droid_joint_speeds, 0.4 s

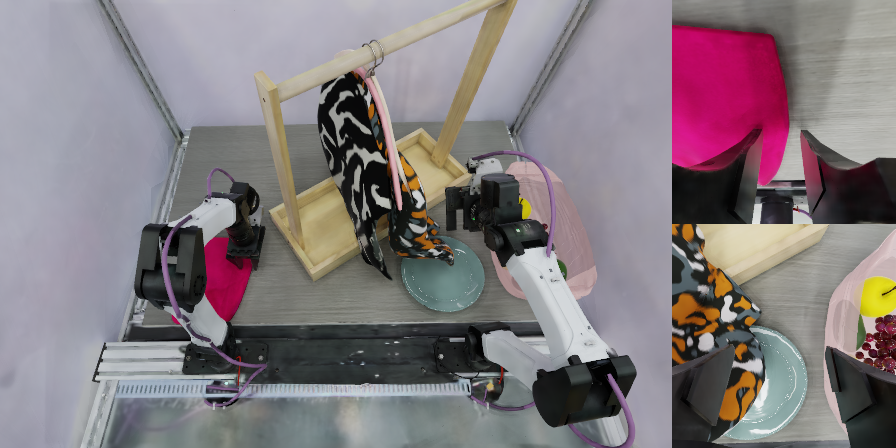R joints 8 58 54 -35 9 -1, 295 -287 199, 78 -4 -62, 4 -99 12, 86. L joints -7 97 57 -49 -1 -3, 247 276 20, 2 1 -100, -7 -100 -1, 34. Camera -168 19 947, 50 1 -87, 0 -100 -2

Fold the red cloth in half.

[0.00, 0.00, 0.00, 0.00, 0.00, 0.00, 0.00, -0.01, 0.01, 0.00, -0.01, -0.01, -0.01, 1.00]
